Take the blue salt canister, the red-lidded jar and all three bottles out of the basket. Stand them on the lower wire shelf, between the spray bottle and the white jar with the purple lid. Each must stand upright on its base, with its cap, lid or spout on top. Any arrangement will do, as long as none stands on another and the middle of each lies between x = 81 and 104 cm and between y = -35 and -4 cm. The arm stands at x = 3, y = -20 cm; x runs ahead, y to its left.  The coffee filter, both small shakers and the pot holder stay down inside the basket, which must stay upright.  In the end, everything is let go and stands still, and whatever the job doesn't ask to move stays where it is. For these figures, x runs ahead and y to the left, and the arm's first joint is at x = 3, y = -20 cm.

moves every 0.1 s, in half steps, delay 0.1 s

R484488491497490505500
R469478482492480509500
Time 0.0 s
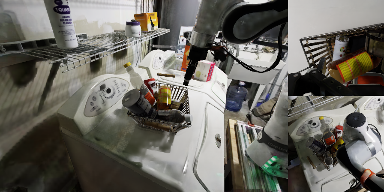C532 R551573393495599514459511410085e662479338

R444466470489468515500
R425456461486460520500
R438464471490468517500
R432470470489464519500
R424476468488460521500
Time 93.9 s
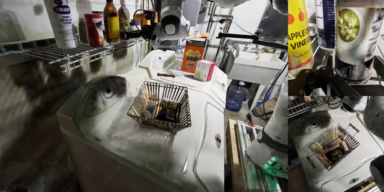C532 R470534459405516528529499596069e607487369

R500478496
R501468494
R501470494
R502478492
R505486491
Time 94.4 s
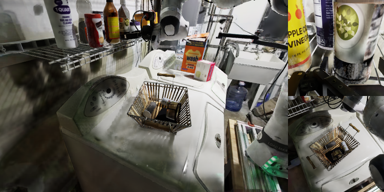C532 R469533459405515529529499596077e607488370

R502496492
R502502492
R502508492
R527502485
R553494480
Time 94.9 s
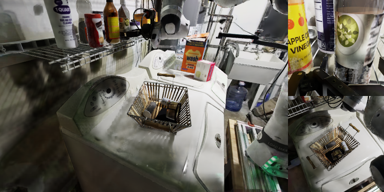C532 R470532459405514529529499596077e608487369

R577480475
R595468472
R591468474
R593468471503498499505
R592472468505496499505
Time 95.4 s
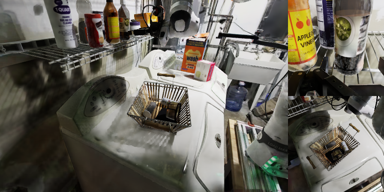C532 R481528455406515530530502595078e618482365

R590476469505496499500
R575482474504496498500
R566484478504496498500
R554486483504496498500
R546488488
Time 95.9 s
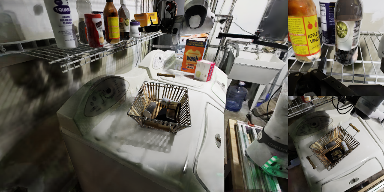C532 R494524451406515530530500595083e630478359

R540490491
R535492495
R530494496
R529494498
R526494499
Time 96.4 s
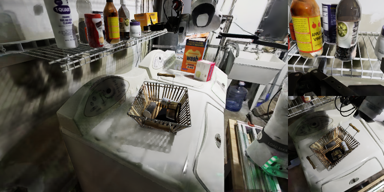C532 R500522449406515530530499595083e636477356

R526494499
R521494500
R515496502
R511498504
R508500507
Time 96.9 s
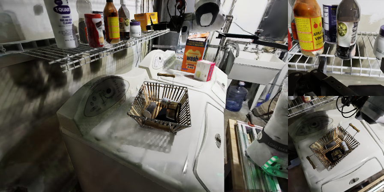C532 R502521447406515530530498595083e638477355

R508500507
R505500507
R502498504
hold
hold
